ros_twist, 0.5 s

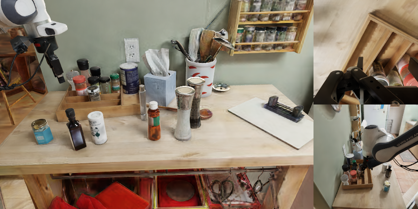R 380 268 176, 10 -1 -100, 11 99 0, 72. Camera 176 -568 494, 55 66 -50, 76 -65 -3

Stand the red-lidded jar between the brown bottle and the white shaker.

twist: {linear: {x: 0.086, y: 0.078, z: 0.022}, angular: {x: 0.01, y: -0.06, z: 0.40}}
gripper: {position: 0.073}
